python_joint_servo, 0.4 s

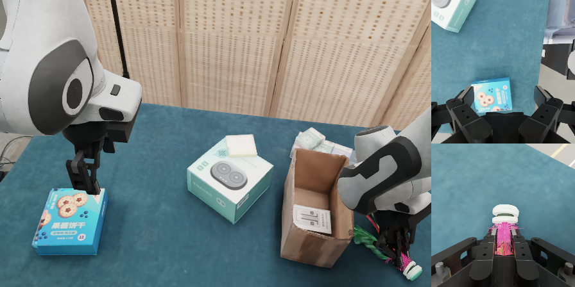R joints -3 24 -5 -133 -31 125 112, 379 -394 23, -47 -39 -79, -63 77 0, 16. L joints 0 -42 0 -153 1 113 44, 334 254 316, 3 1 -100, -100 -1 -3, 85. Camera -39 31 803, 69 5 -73, 10 -99 3
right.servo_j([-0.045, 0.419, -0.094, -2.316, -0.535, 2.183, 1.963])
right.gripper.move(0.016)
left.servo_j([0.003, -0.732, 0.005, -2.668, 0.014, 1.967, 0.775])
left.gripper.move(0.085)

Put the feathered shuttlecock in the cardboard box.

right.servo_j([-0.081, 0.263, -0.081, -2.364, -0.478, 2.131, 1.813])
right.gripper.move(0.000)
